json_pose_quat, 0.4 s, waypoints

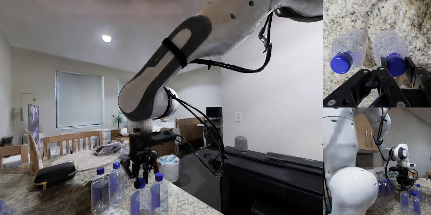R 457 87 186, 0 1 -100, 5 100 1, 32. Camera 109 326 435, 71 -70 1, -70 -71 -2
{"arm": {"position": [0.457, 0.087, 0.186], "rotation": [0.001, -0.025, -1.000, -0.003], "gripper": 0.032}}

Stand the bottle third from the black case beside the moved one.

{"arm": {"position": [0.459, 0.086, 0.185], "rotation": [0.006, -0.028, -1.000, 0.002], "gripper": 0.031}}
